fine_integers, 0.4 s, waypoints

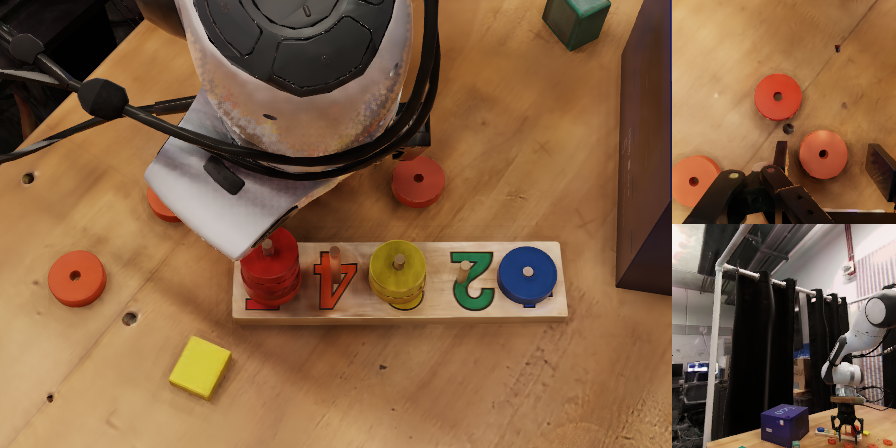R 532 -48 22, -26 27 -93, 72 69 0, 56. Camera 768 -289 581, -30 34 -89, 75 67 0
53155,-4849,2181,-10929,-25559,-2183,5634

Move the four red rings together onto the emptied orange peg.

53147,-5510,6671,-9587,-26903,-1714,5613
